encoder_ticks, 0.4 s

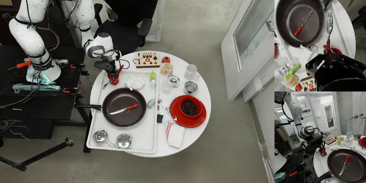R joints 40 40 -25 -146 -8 183 -32, 412 46 112, 9 -25 -97, -87 45 -19, 15. Camera 593 -792 1284, 0 52 -85, 100 0 0
2507,2498,1767,382,1955,4128,1685,15

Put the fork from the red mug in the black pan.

2133,2435,1909,469,1961,4019,1567,0
